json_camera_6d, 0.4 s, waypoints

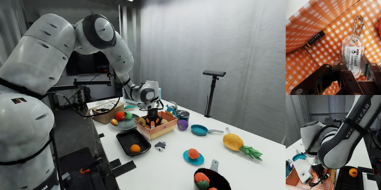R 70 239 825, 3 97 25, 100 -1 -8, 30. Camera 486, -3 -97 -26
{"arm": {"position": [0.070, 0.239, 0.825], "rotation": [0.072, -0.256, 0.964, 0.997, -0.012, -0.077], "gripper": 0.030}}

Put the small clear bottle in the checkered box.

{"arm": {"position": [0.069, 0.250, 0.831], "rotation": [0.045, -0.259, 0.965, 0.999, -0.013, -0.050], "gripper": 0.005}}
